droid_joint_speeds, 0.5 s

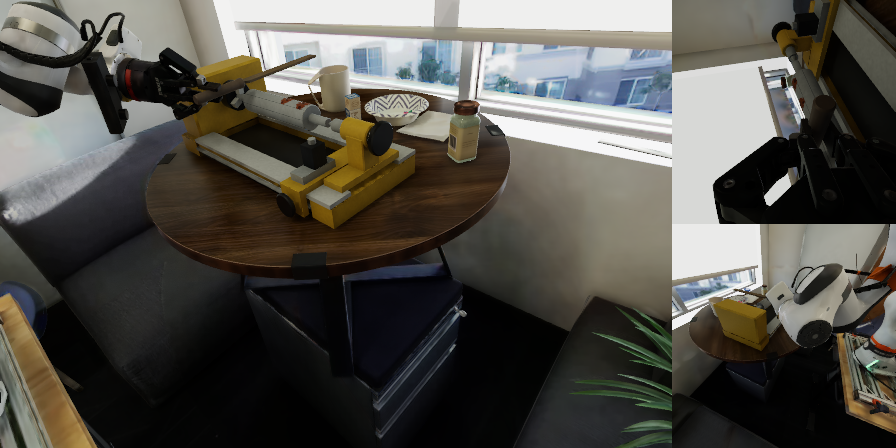R joints 25 11 9 -129 -84 97 57, 564 76 166, 54 -82 -21, 0 25 -97, 20. Camera 218 -588 370, 54 59 -60, 67 -73 -11

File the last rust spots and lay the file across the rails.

[0.10, -0.31, 0.11, -0.37, 0.19, -0.08, 0.08, 1.00]
